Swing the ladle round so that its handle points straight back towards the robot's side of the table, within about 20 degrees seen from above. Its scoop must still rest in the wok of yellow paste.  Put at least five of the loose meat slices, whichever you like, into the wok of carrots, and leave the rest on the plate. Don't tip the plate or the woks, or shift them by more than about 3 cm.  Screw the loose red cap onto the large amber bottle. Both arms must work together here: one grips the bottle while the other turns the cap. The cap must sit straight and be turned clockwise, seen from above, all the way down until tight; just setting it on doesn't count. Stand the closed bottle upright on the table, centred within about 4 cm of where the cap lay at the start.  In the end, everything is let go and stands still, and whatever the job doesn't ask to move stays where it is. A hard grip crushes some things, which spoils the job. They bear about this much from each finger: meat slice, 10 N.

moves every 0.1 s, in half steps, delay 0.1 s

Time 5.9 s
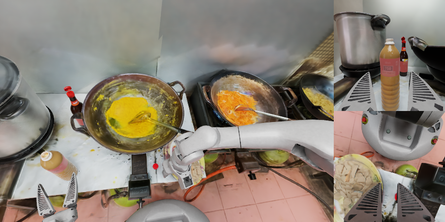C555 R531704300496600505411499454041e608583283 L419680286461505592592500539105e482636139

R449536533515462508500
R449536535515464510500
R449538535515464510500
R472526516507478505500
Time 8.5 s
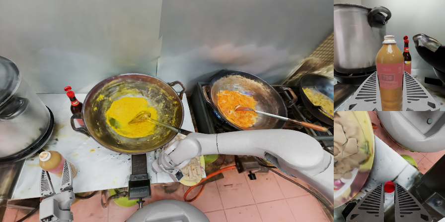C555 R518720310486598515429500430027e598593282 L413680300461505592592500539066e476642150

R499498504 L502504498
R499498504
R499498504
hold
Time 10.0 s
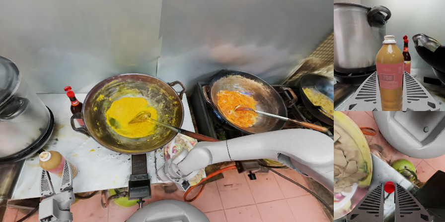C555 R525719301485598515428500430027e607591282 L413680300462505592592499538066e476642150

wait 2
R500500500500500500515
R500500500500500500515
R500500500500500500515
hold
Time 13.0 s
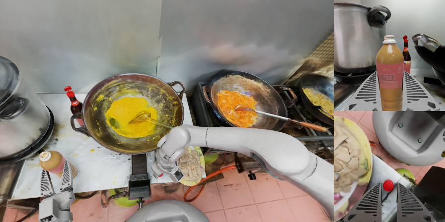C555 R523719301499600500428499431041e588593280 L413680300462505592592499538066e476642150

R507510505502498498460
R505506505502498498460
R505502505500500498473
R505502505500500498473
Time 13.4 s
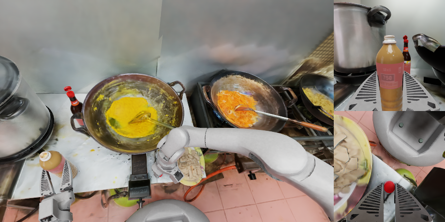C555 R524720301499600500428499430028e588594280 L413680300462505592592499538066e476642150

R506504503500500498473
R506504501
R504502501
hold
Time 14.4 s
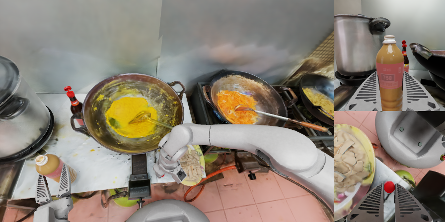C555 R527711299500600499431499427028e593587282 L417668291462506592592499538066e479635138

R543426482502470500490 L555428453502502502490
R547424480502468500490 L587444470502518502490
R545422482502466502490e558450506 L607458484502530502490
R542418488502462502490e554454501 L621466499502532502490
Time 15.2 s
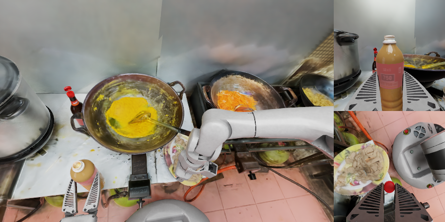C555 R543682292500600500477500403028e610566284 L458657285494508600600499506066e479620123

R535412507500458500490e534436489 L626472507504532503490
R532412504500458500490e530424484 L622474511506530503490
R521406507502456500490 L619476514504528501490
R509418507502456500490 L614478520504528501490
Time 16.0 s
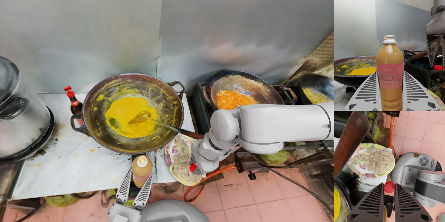C555 R550654293500600499538499408028e620543277 L506655291533507594595499467066e472625129

R476450511504452503490 L611490527504526501490
R466462511502456500490 L580516533504520503490
R458468512500460500490e469460488 L549544537504512503490
R451480518502466500490e457464492 L519562537504504501490
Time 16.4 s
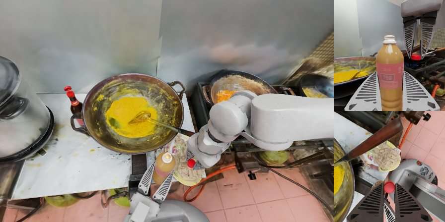C555 R545648295500600498564499423028e618536274 L523661296545508589589498455066e470632138

R446484523504468503490 L501560535506500501490
R447494521502470500490 L492552531506500501490
R447500515500470500490e447490501 L490542529506500501490
R444502512500470500490e442486498 L489530525506500499490
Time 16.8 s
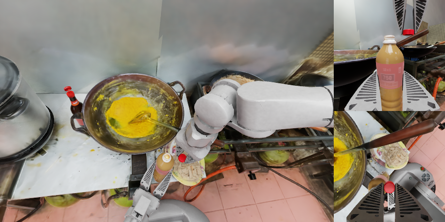C555 R536646299500600500577500436028e611533274 L523674300546508589589499454066e470638146

R443496516502470500490 L489524521506500499490
R447500517502470500490 L494512515
R448508513500470500490 L499502510
R463516505498478500490e454496496 L501502504
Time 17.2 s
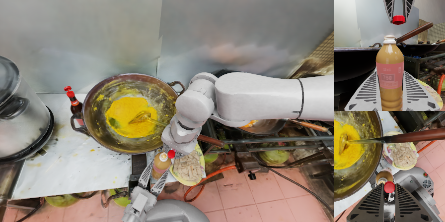C555 R526646303500600501588500453028e602533275 L521680303546506589589499454066e470641151

R478520499498486502490e461482489
R486516502502490500490
R488516500502490500490
R494512501
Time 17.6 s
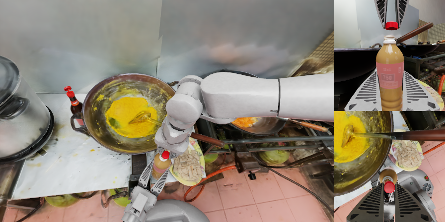C555 R522651303500600500593500462028e595533274 L521680303546505589589499454066e470641152

R496506499e491490495
Re491488493
R494494501
R496494501
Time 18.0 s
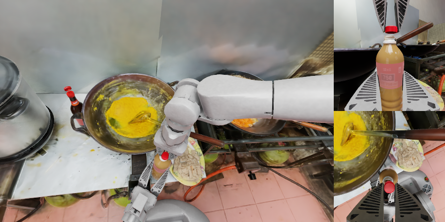C555 R522652303501600500593499463028e594533274 L521680303546505589589499454066e470641152

R496494501
R496496501
hold
hold
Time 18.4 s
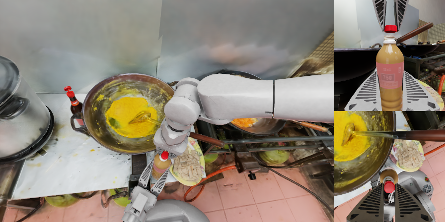C555 R522652303500600500593500463028e594533274 L521680303546505589589499454066e470641152

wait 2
R501506504
R501512508
R503516506
R504516503e481488489
R504514501e478480485
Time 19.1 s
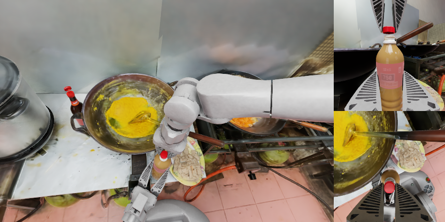C555 R522654304500600499593500463028e593533274 L521680303546505589589499454066e470641152

R500506502
R500506500
R500506500
R500506500500524500490e484484488
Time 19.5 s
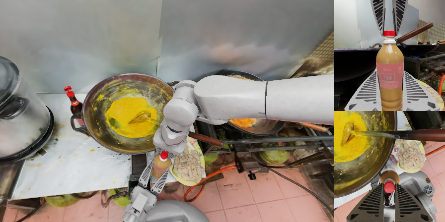C555 R522655304500600500593500463028e590530272 L521680303546505589589499454066e470641152

R500506500500546500490e478480483
R502502500502562498490
R504502501500572500490
R504502501500574498490
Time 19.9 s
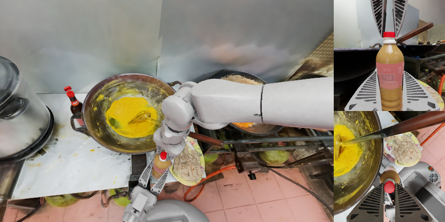C555 R521655304499600499570500428028e586528270 L521680303545505589589499455066e470641152

R504502499500572498490
R504502499502568498490
R502504498500564498490
R502504498500560498490e492530517
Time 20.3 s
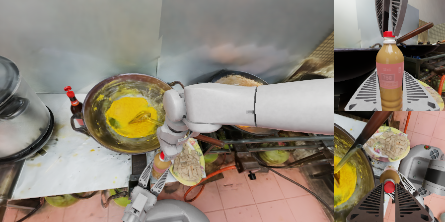C555 R521655303499600500527500404028e583530270 L521680303545505589589499455066e470641152

R502506498500556498490e497536520
R504506499498552500490
R502506498498548500490
R502504498500544498490
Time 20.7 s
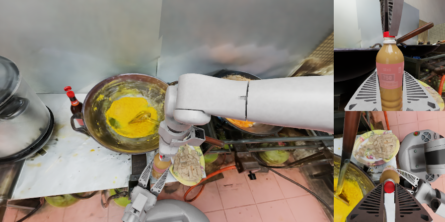C555 R521655303499600500489500401028e582534272 L521680303545505589589499455066e470641152

R502504498500542498490
R502504498498542500490e495514505
R502504498498542500490
R502504498500542500490
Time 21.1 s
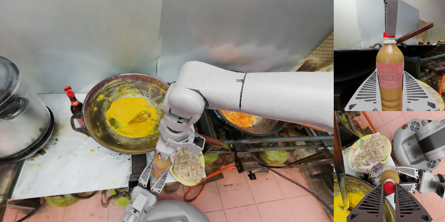C555 R521656303499600500460500409028e580535272 L521680303545505589589499455066e470641152

R502504498500542498490
R500500498500544498490
R500500498500544500490e501494496
R500500500500548500490e510494499
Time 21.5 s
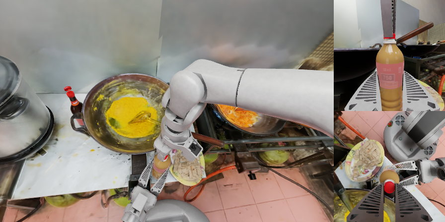C555 R521656303500600501433500426028e579533270 L521680303545505589589499455066e470641152

R500500500500554500490
R500500502500558500490
R500500502500562498490e516486498
R499500504500568498490e528490504
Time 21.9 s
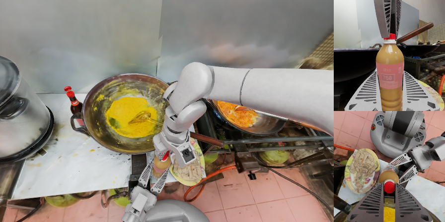C555 R520656303501600500408500460028e580530269 L521680303545505589589499455066e470641152

R499500504500574502490
R501500504502578502490
R501500504502580500490e522488499
R501500506502582498490e523500507
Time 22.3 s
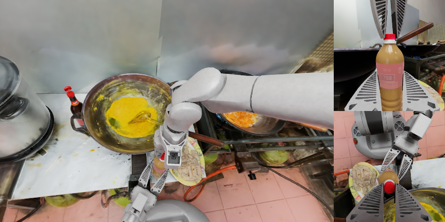C555 R520656303500600500401500513028e583527268 L521680303545505589589499455066e470641152

R501502506500588500490
R501502506500586500490
R503502505502582500490
R501502504502578498490e503514510
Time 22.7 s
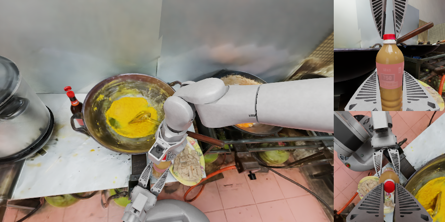C555 R520656304500600499422500563028e584527268 L521680303545505589589499455066e470641152

R502502502502576498490e505524519
R502504502500574502490
R503504505500568500490
R503504505500560500490
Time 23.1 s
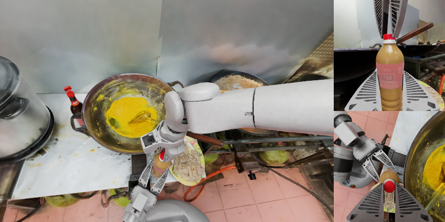C555 R520656304500600499471500596027e583530270 L521680303545505589589499455066e470641152

R501504504502556498490e498532518
R500504502500552498490e501538522
R502506500498550500490
R502506502500528502490
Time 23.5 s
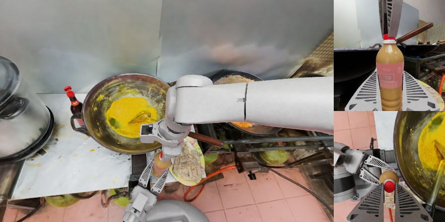C555 R521656304500600500504500600027e582534272 L521680303545505589589500454065e470641152

R502504502500506500490
R502504502
R500506500
R500506500
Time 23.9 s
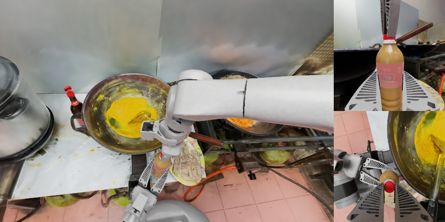C555 R521656304500600500512500599027e582535273 L521680303546505589589500454065e470642152

R500504500
R500504502
R500504500
R500504500
R500504500
R500504500
R500504500
R500504500
R500504500500500500532 L500498500500500500540
R500504500500500500532 L500498500500500500540
R500504500500500500528 L500498500500500500536
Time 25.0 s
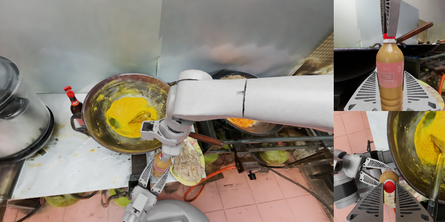C555 R521656305500600500512500599041e582535273 L521681303546506589589500454082e470641152

R500504498500500500505 L500492502502500500510
L500492502
L500494500
L498496500
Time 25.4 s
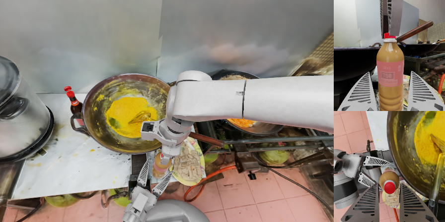C555 R521657305500600500512500599056e582535273 L521681303546506589589499454104e470641152

L498496500
R504464501500498500500 L484496470
R508430501 L468494441
R524424505502470500500 L460496424
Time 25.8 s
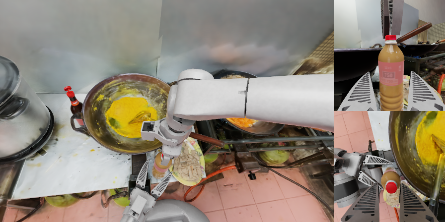C555 R521651304500600499511501599056e585532272 L518680298545505589589500455104e469638148

R540438505504446501500 L460496422
R543446496500436502500e578462491 L454494423496496501500
R545448498500436502500e582468491 L446490426492490503500
R547452496500436502500 L439486429490486503500
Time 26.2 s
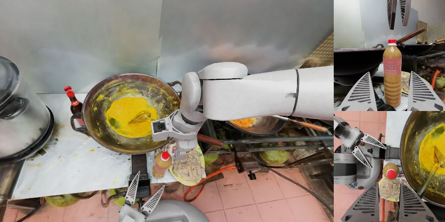C555 R530641304501600500469500595056e596524269 L508677284542507590590501457104e467629136

R551454499500436502500 L437488429488484502500
R550458503500436502500 L433490432486484502500
R552464507500436502500 L430488436486484502500
R549472511505438505500 L429486446484480502500
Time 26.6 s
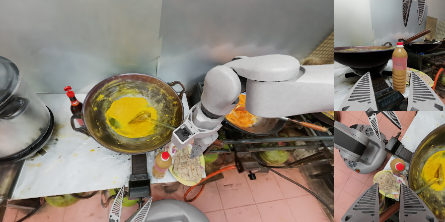C555 R540634304500600500430500571056e611521266 L494673272532515593595500467104e468614123

R544478514511438510500 L428486454482476502500
R542482514514438512500e598516479 L424484463482474502500
R542484516514438514500 L423484469482472502500
R542490518512440514500 L423482473480472501500
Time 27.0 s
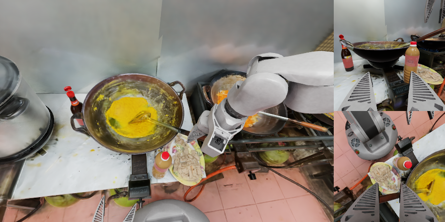C555 R549631307492599508406490533056e628524263 L479669265515526595599500485104e471600114

R544492520513440512500 L421482473480474501500
R544494520513438512500 L454492482488484500500
R546496520512438514500 L487502490494494499500
R548500519510440514500 L499504496
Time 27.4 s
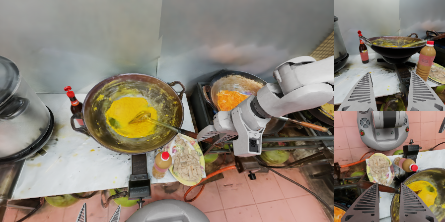C555 R556630311482598511402482493056e641531260 L469666262504534594600500496104e474592111

R546500518511440512500 L498504498
R548502519511440512500e537588511 L496504497
R550506517511440512500e528596516 L496504499
R549524511507444511500 L496504499
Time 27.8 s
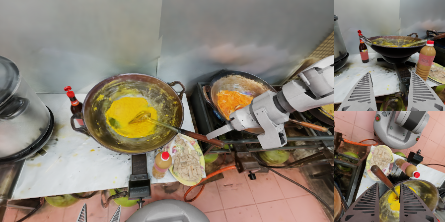C555 R564628317469594511417478449056e649545261 L469666262504534594600499496104e475591110

R542532504505446509500
R525550497501460506500
R505556495501470504500e505542505
R501548490498484502500
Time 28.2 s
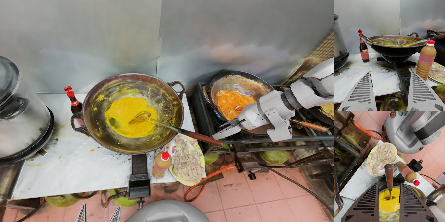C555 R570635319461592504439478424056e651558263 L469666262504535594600499496104e475592110

R494516497
R499502504
R499500504
R499500504
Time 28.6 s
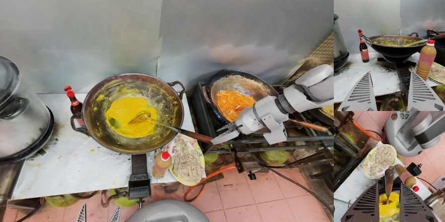C555 R569636318461592503440477423056e652560263 L469666262504535594600499496104e475592110

R499500504
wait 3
R492516497
R481530491500504500500
R475540489
R478544497e498498502
R482536496e498492502
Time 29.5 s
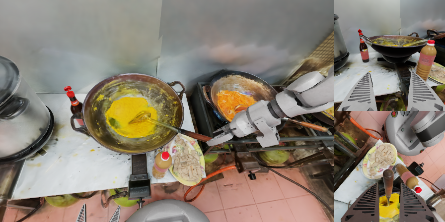C555 R566645317461592504439477425056e652561264 L469666262504535594600499496104e475592110

R482514502
R488502500502500502460
R494500497500500500460
R497500495498500500462
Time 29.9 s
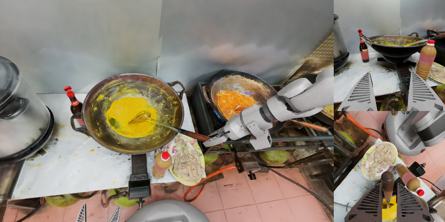C555 R564647318461592505439478424027e651561264 L469666262504535594600499496104e475592110

R498500498498500500473
R501500496500500502473
R501500496500500502473
hold
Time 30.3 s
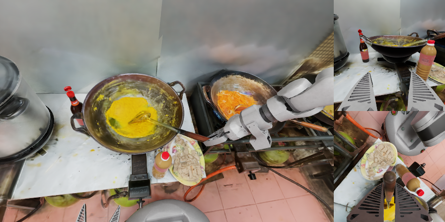C555 R564647317461592504439477424027e651560264 L469666262504535594600499496104e475592110

hold
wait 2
R485482494497504495490
R469466488493508491490
R453458475494516487490
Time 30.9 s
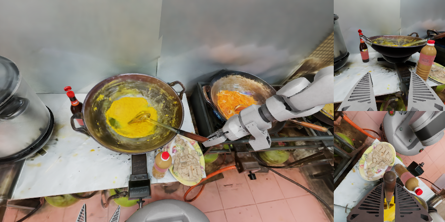C555 R562645316462592503437476426027e650558265 L469666262504535594600499496104e475592110

R443458462496522487490
R428466450501528492490
R422474439503534494490
R414482436504536499490
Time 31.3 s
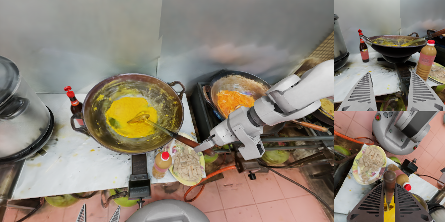C555 R547640303468595504421476443027e642545267 L469666262504535594600499496104e475592110

R414488438506536499490
R409494439504538499490
R407498443502538498490
R404498450505536497490e405470533
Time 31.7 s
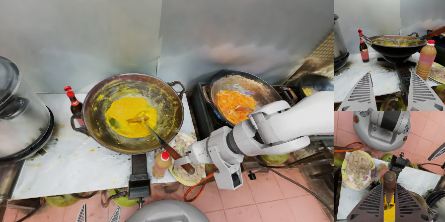C555 R530638292470595512410477463027e635536267 L469666262504535594600499496104e475592110

R401500454503536496490e384482537
R403512454500536498490
R404518461502534498490
R426526468506528497490
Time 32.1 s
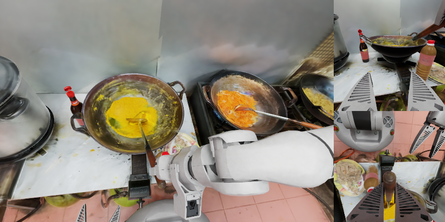C555 R509638283475594521404477487027e613531273 L469666262504535594600499496104e475592110

R444532470508520499490e392516509
R469532474508512499490e428520506
R487530476508506499490
R500520486504502499525
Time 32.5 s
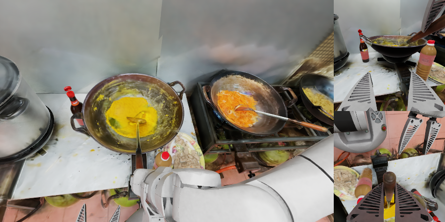C555 R499643278478593529403477498027e595533274 L469666262504535594600499496104e475592110

R503508492500500498525
R505502497500500500524
R505500497500500500505
hold
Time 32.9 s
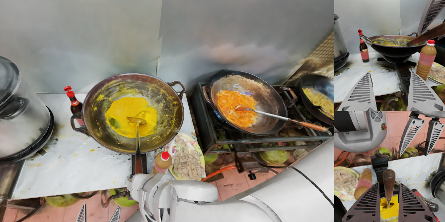C555 R499644277478593531403477498050e592533274 L469666262504535594600499496104e475592110

hold
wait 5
R522460489495500493500
R545420480491502489500
R581424497483516490500
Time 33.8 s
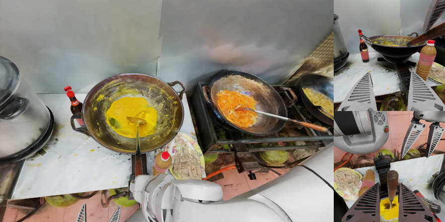C555 R504638274483595527402482500050e598531273 L469666262504535594600499496104e475592110

R613452516473530490500
R629486530466542495491e624528505
R628508538465550501491
R626532538465554503495
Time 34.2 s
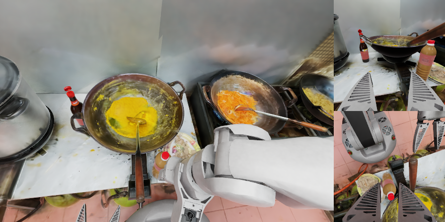C555 R528633278492599510405489529041e618533272 L469666262504535594600499496104e475592110

R622542537467554506500
R618552540473554508500
R615560542476554511500
R609570545482556512500
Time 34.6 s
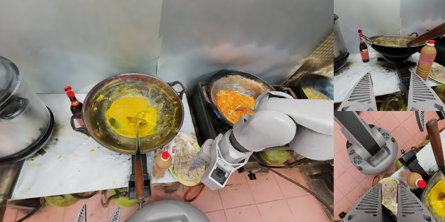C555 R550642285489599495420495560041e639544268 L469666262504535594600499496104e475592110

R602576548486558510500
R592588547491560509500
R588596550495560507500
R576610547499562504500
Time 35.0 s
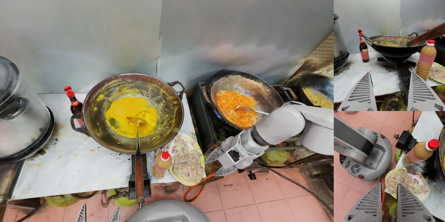C555 R572660296479598493455496589041e657560257 L469666262504535594600499496104e475592110

R565620543502562502500
R545632528490558501500
R529642522478556499500
R505646519484536496500
